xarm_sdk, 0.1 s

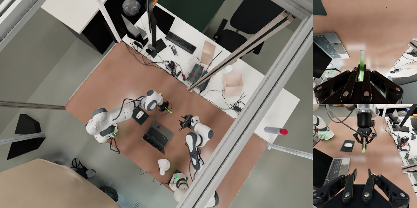R 566 -63 330, -2 56 -83, 100 2 -1, 42. L 568 106 249, -1 -61 -79, 100 -6 3, 14. Camera 455 166 1528, 7 5 -100, 59 -81 0
right.set_servo_cartesian([565.9, -62.6, 330.2, -179.2, -34.0, 90.8])
right.set_gripper_position(410)
left.set_servo_cartesian([567.7, 105.6, 249.1, 177.7, 37.6, 85.4])
left.set_gripper_position(139)

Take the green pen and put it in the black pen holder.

right.set_servo_cartesian([574.5, -29.3, 316.6, -179.5, -35.0, 90.8])
right.set_gripper_position(411)
left.set_servo_cartesian([571.0, 62.5, 253.8, 180.4, 40.1, 91.6])
left.set_gripper_position(1)
